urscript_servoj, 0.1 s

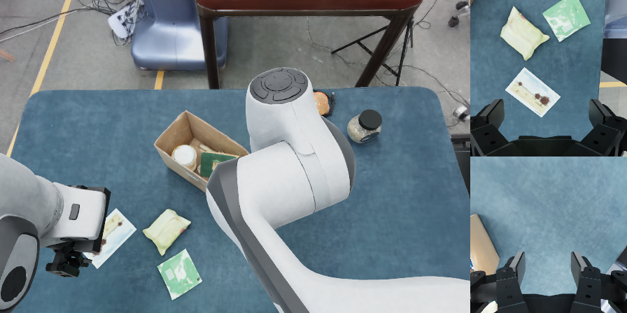R joints 11 -9 9 -133 -4 116 30, 430 -113 254, -10 -12 -99, -80 -58 15, 46. L joints 0 -40 -1 -154 0 113 44, 324 250 296, -3 2 -100, -100 0 3, 85. Camera 247 -25 866, 39 1 -92, 1 -100 0
servoj([0.1857, -0.1495, 0.1583, -2.3162, -0.0685, 2.0278, 0.5299]) # right
rq_move(116) # right
servoj([0.0084, -0.6979, -0.0199, -2.6939, 0.0027, 1.9658, 0.7763]) # left
rq_move(0) # left

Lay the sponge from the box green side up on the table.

servoj([0.2038, -0.0581, 0.1812, -2.2300, -0.1118, 2.0112, 0.4842]) # right
rq_move(117) # right
